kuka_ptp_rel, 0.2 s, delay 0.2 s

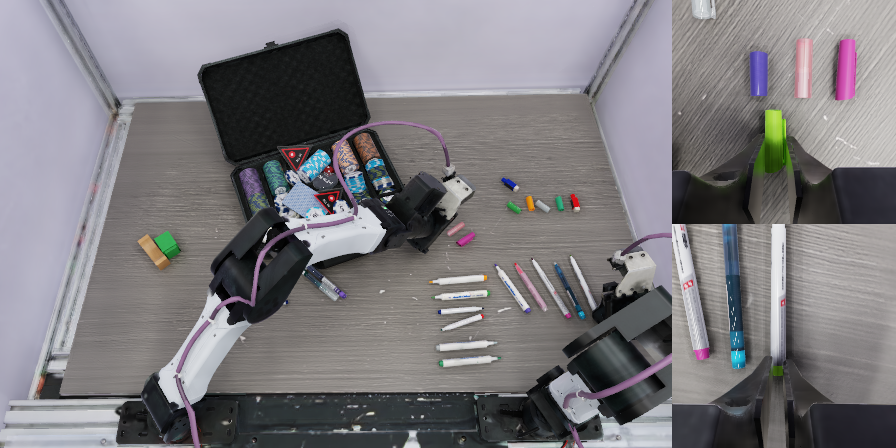R joints -62 78 28 -23 -42 -66, 183 -454 19, 69 13 -71, 18 -98 0, 9. L joints -53 135 98 -8 0 1, 357 -159 19, 43 -56 -70, -80 -60 0, 13. Camera -159 8 951, 50 2 -86, -1 -100 -3

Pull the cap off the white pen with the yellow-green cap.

R: PTP_REL {A1 -0.09, A2 -0.18, A3 0.13, A4 -0.28, A5 0.00, A6 -0.13}
R: GRIP(22.4)
L: PTP_REL {A1 -0.01, A2 0.16, A3 -0.11, A4 0.53, A5 -0.24, A6 0.02}
L: GRIP(26.1)
